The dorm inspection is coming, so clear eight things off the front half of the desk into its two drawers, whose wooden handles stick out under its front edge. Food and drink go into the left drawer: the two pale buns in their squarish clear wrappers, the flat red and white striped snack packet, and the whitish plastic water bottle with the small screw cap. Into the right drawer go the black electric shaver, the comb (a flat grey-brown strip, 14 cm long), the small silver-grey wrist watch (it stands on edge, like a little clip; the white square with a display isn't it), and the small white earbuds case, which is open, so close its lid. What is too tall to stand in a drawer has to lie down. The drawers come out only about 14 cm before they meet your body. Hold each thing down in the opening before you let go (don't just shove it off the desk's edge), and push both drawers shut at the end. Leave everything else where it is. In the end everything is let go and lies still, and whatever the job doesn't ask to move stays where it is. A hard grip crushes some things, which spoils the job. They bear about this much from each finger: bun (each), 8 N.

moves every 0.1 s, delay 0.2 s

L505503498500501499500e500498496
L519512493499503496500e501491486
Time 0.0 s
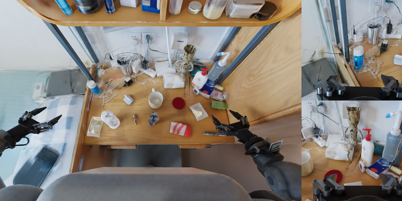C567 R582652303479556580596498526090e595587151 L390651304534557575591501458089e414631177

L538524484497505491500e503480473
L554532473496506486500e504470463
L563534463495504482500e506460456
L566533455494500479500e506451454
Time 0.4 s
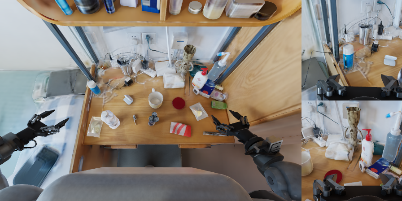C567 R582652303479556580596498526090e595587151 L400656300543554573588493454089e415626170

L562529450492496477500e505445457
L554525447490492477500e505442463
L542520450489488479500e505444470
L532515455489487482500e504449477
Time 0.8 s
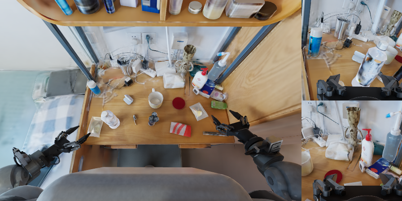C567 R582652303479556580596498526090e595587151 L427668281556543571582459460089e417605153

L521511464491489486500e503460485
L512507476494492492500e502475491
L505505489497497497500e501489496
L502501497
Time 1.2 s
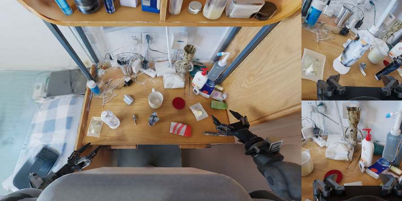C567 R582652303479556580596498526090e595587151 L435673268553540575577440478089e418590145

hold
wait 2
L501502500499497497500e502502500
L504510499498491489500e507508500
L508521496497484479500e514516500
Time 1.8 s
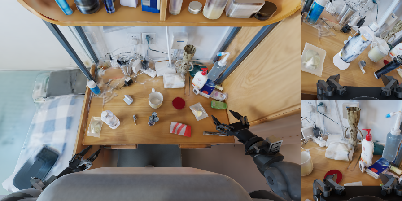C567 R582652303479556580596498526090e595587151 L436673266552540575576438480089e419588145

L512533492496478472500e520523501
L516543488494474468500e524526503
L521550484493473467500e525528505
L526553481492475470500e524527506
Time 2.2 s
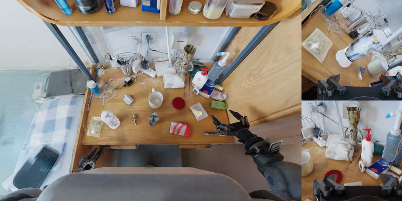C567 R582652303479556580596498526090e595587151 L439684264540526588549413504089e425595145

L528551480491478474500e522524507
L526542483492483480500e518519506
L519527488495490488500e511513505
L509512495498497496500e505506502
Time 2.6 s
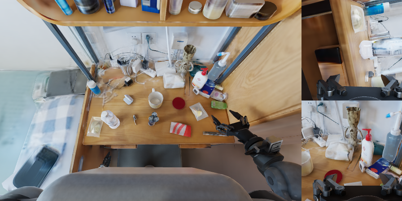C567 R582652303479556580596498526090e595587151 L448703257519525595509403524089e433604147

L502503499
hold
hold
hold
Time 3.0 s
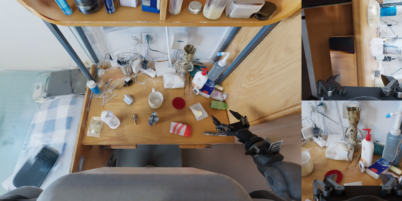C567 R582652303479556580596498526090e595587151 L451706255518526595505403526089e435607148

L500514504507499498500
L500528507514499497500
L501529505509500498500e487541530
L501529506507500499500e485537533
L503529509511501498500
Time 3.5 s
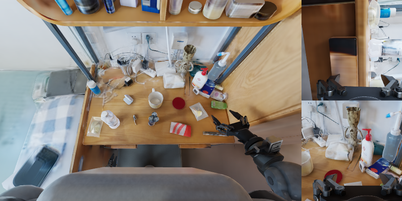C567 R582652303479556580596498526090e595587151 L450713258517512598502401512089e436620157

L503525522507500499500
L501518527
L501506521e487507512
L502501515e484504509
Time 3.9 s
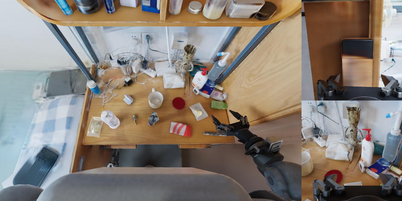C567 R582652303479556580596498526090e595587151 L450720264517503599501400502089e434632169

L503500505
L503499502
L501500500500501500493
L500500500500501500493
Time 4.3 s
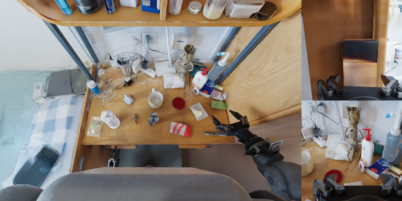C567 R582652303479556580596498526090e595587151 L451721269517503598501400503089e430634172

L500500500500500500486
L501500500500500500486
L501500500500500500486
L501500500500500500486
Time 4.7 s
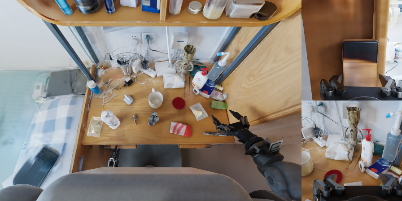C567 R582652303479556580596498526090e595587151 L450721269518503598501400503075e430634172

L500500500500500500486
L500499500500500500486
L500499500500500500493
L500499500500500500493
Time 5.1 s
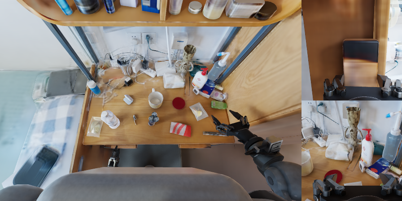C567 R582652303479556580596498526090e595587151 L451721269518503598501400503070e430633172

L500499485499500500493
L500500470497500500490
L500500473
L500500473498500500490
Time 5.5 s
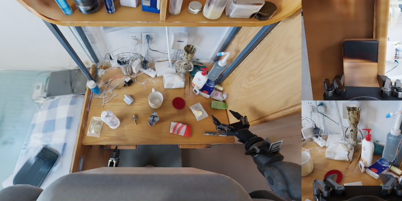C567 R582652303479556580596498526090e595587151 L451721267517504598501400504070e430633171

L500500470497500501490e491489490
L500500471e489489491
L501500469497501500490
L501500467497501500490
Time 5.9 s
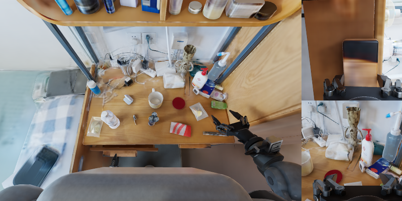C567 R582652303479556580596498526090e595587151 L450721254517508598501400508071e428628166

L500500470
L500500470497500501490
L500500469497500501490
L500500470e495492494
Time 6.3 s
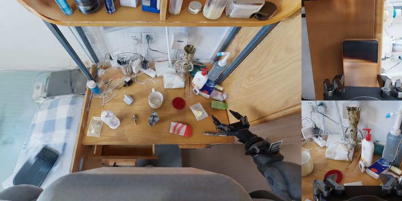C567 R582652303479556580596498526090e595587151 L450721246517511598502401511071e427625163

L500500478e494496498
L501500487
L501499488
L500499487
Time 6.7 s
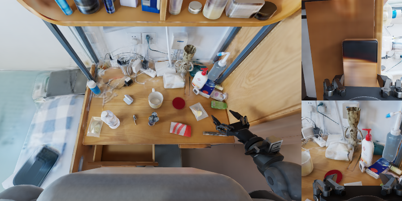C567 R582652303479556580596498526090e595587151 L450721237517513598502401513071e426623162

L500500486
L500500490
L500499494
L501499496500500500518
